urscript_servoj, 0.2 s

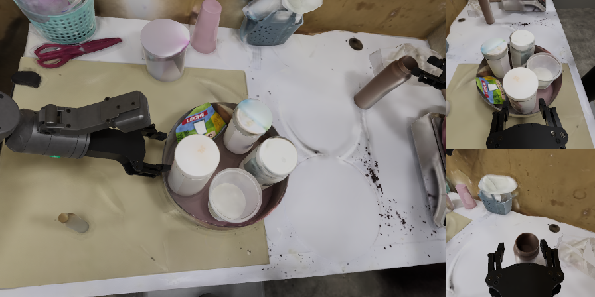R joints 21 66 -19 -65 53 9 46, 562 -461 224, 81 47 -35, 50 -86 0, 68. L joints -36 80 49 -105 -49 7 -62, 357 182 193, 6 -83 -56, -100 -7 0, 55. Camera 161 197 695, 36 -23 -90, -10 -97 21
servoj([0.3734, 1.1526, -0.3273, -1.1428, 0.9248, 0.1656, 0.8035]) # right
rq_move(17) # right
servoj([-0.6301, 1.3896, 0.8550, -1.8267, -0.8542, 0.1265, -1.0744]) # left
rq_move(61) # left

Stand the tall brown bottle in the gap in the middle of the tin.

servoj([0.3779, 1.1395, -0.3252, -1.0962, 0.9150, 0.1446, 0.8212]) # right
rq_move(14) # right
